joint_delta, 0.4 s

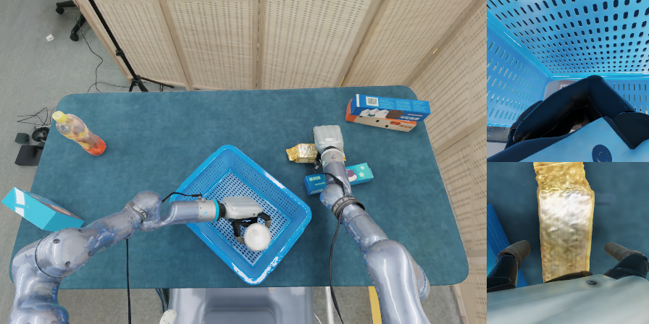R joints 67 -103 16 -27 -9 21 -52, 618 -248 41, 1 0 -100, 100 2 1, 83, tips 11 82 131, 3 150 142, -6 84 87, -22 83 79, -40 84 73. L joints -76 -96 2 -53 126 43 -85, 327 -39 74, -70 -31 -64, 50 -85 -14, 57, tips -8 89 125, 3 141 139, 14 80 94, 26 83 71, 44 81 67. Camera 229 -31 846, 39 3 -92, 3 -100 -3

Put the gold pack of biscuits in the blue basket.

R499479504525482492510435t500516486i500483500 L518417523619512539477492t500499501i500499500
